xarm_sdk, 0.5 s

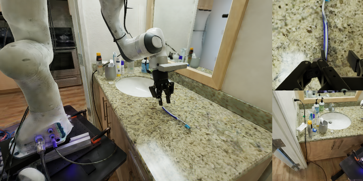R 418 -298 58, -13 -38 -92, -96 29 2, 46. Camera -96 -579 392, 66 61 -43, 68 -73 2
arm.set_servo_cartesian([417.6, -298.4, 57.8, 178.8, -23.6, -106.6])
arm.set_gripper_position(446)

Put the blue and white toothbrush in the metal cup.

arm.set_servo_cartesian([425.6, -307.4, 72.8, 180.0, -24.1, -106.7])
